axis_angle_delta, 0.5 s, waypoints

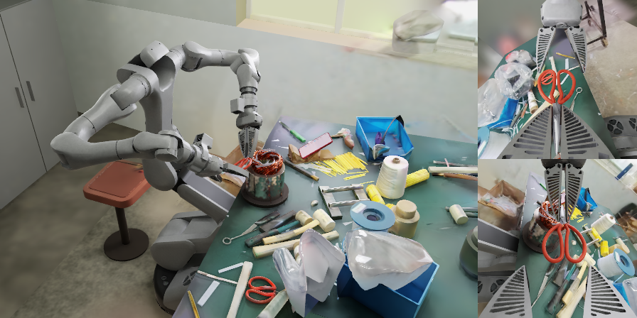R 418 -237 252, 40 61 -68, 89 -7 46, 110. L 432 -110 273, 27 -72 -64, -89 7 -45, 14. Camera 899 -1457 1226, -29 77 -56, 94 35 0

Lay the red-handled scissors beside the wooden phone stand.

right position: 0.0 0.0 0.0; rotation: -0.24 0.76 0.61 0.1; gripper: 11.2
left position: 1.5 1.1 2.4; rotation: -0.83 0.53 0.19 13.3; gripper: 0.0
